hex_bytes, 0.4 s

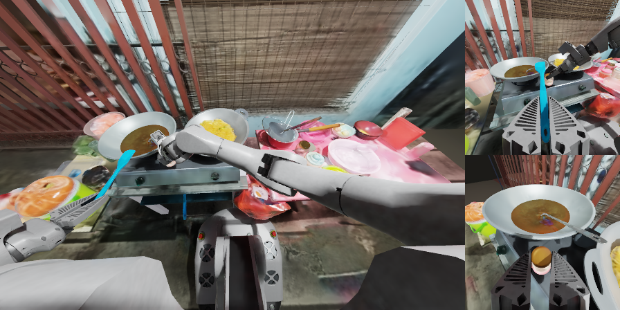R -357 546 411, -54 71 45, 64 1 77, 51. L -469 448 155, 23 50 84, 96 0 -26, 20. Base. Head 0 54. Camera 619, -1 80 60, 100 1 0

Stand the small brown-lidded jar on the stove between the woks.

80B807803800807808742800800800800800800DF2800800800800800
